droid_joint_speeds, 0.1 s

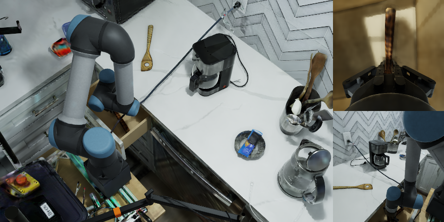R joints -152 -44 140 -186 -90 128, 259 286 -167, 0 0 -100, -98 17 0, 21. Camera -310 -706 1645, 36 38 -85, 73 -69 0

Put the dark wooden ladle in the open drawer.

[0.00, -0.03, 0.00, 0.03, 0.00, 0.00, 1.00]
